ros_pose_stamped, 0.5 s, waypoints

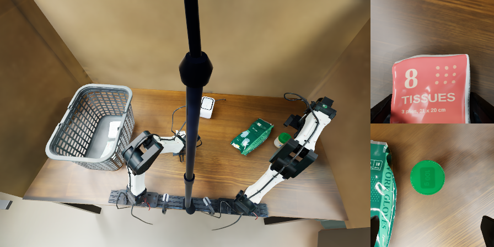R 352 -524 207, 23 -16 -96, -61 -79 -1, 101. L 295 62 16, 41 10 -91, 22 -98 -1, 63. Camera -147 15 979, 54 3 -84, 8 -100 1
right_pose: {position: {x: 0.3515, y: -0.5236, z: 0.2069}, orientation: {x: 0.936, y: -0.321, z: 0.135, w: 0.041}}
right_gripper: {position: 0.1010}
left_pose: {position: {x: 0.2949, y: 0.0624, z: 0.0161}, orientation: {x: -0.971, y: -0.107, z: -0.212, w: 0.030}}
left_gripper: {position: 0.0628}

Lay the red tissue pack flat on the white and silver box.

right_pose: {position: {x: 0.3515, y: -0.5236, z: 0.2071}, orientation: {x: 0.936, y: -0.321, z: 0.135, w: 0.041}}
right_gripper: {position: 0.1019}
left_gripper: {position: 0.0495}
